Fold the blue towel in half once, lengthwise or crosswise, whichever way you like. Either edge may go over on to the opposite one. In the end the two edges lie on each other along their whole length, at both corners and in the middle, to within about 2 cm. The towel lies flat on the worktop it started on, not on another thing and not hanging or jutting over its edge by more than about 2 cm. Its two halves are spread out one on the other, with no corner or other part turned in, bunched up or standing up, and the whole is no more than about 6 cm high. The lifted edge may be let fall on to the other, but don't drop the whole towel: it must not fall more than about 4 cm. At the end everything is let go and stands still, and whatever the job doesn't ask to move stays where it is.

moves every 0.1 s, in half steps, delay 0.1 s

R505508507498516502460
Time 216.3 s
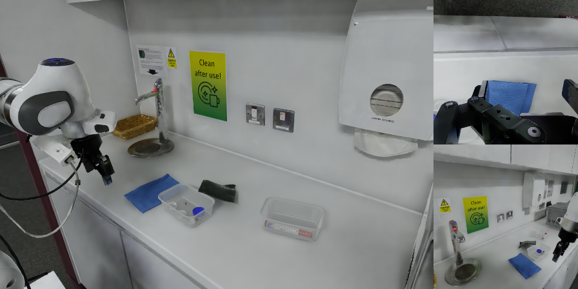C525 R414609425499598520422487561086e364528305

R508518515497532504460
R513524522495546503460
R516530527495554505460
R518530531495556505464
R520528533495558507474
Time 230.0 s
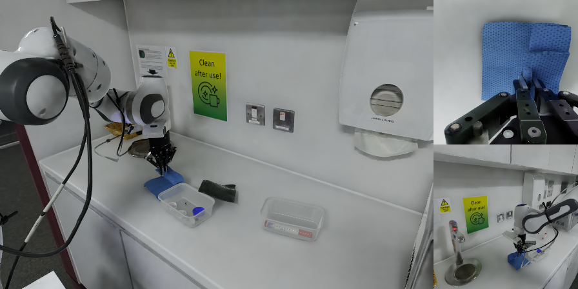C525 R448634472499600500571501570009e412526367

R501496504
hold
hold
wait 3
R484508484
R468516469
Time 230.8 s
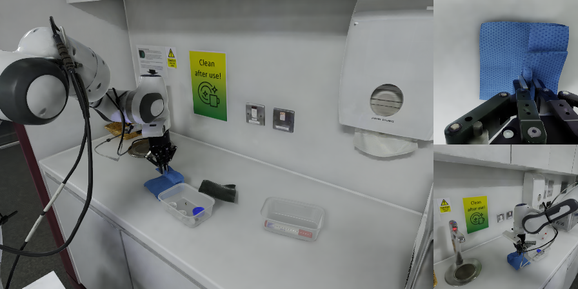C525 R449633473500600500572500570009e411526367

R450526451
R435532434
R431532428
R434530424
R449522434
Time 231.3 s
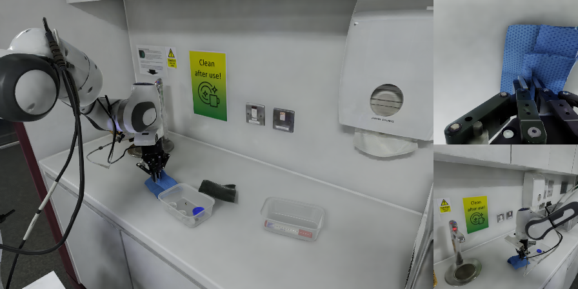C525 R441639468499600500571501570009e408525365

R463516444
R478508458
R486502470
R489500476500500500525
R491498480500500502525
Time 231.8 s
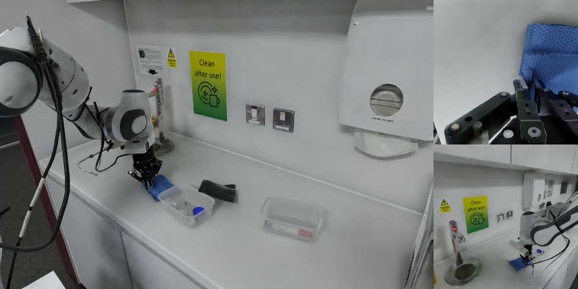C525 R437642462500600500571500570010e403522362

R490498482500500502524
R492496485500500500515
R496476487500498500514
R499456492502498500508
R504418499500498500540
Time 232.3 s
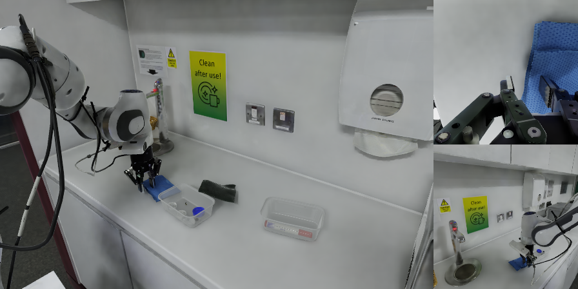C525 R435641461500600500572500570039e400521360

R508386499498498500540
R511362506498498500540
R513350510498498502531
R511392510498498502523
R509438505495498503514
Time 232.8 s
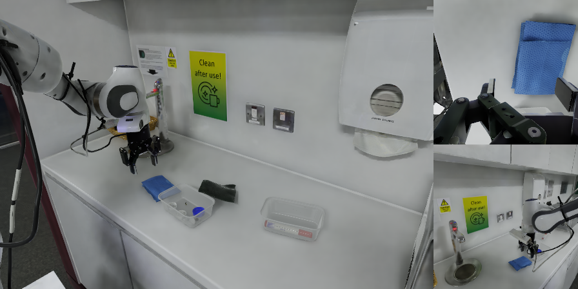C525 R436621461501600502572498570077e392519355

R508478503495498505500
R508498501495498507500
R508500503497498506500
R507500505497500506500
R507500507497500506500
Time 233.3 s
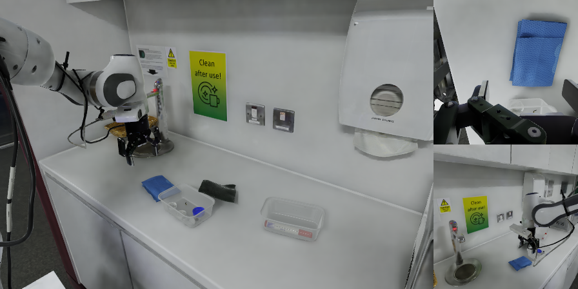C525 R437616461502600501571498570086e390519354

R505500509
R503500508
R501500506
hold
hold
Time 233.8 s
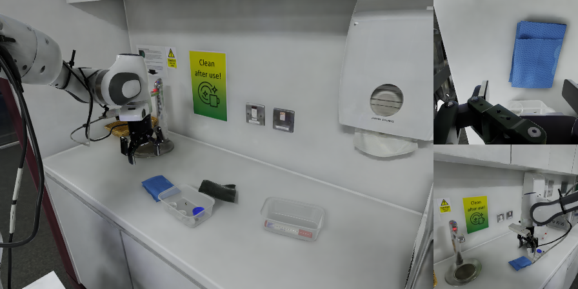C525 R437616462499600500571501570086e392519355

hold
R501498496
R501498496
R501498496
R501498496
R501498496
R501498496
R501498496
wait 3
R498504498
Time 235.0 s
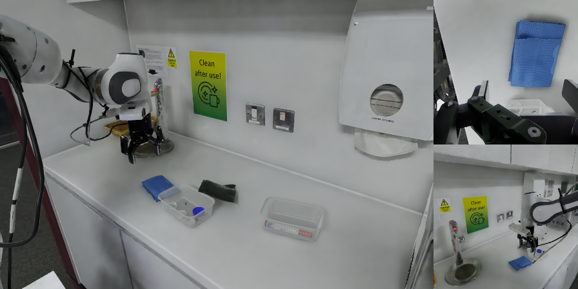C525 R437616462499600500571501570086e392519355

R498504498
R498504498
hold
hold
hold
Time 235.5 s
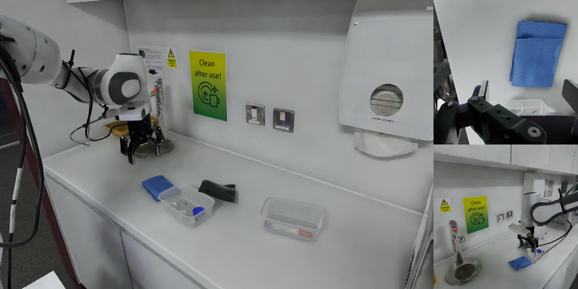C525 R437616462499600500571501570086e392519355

done
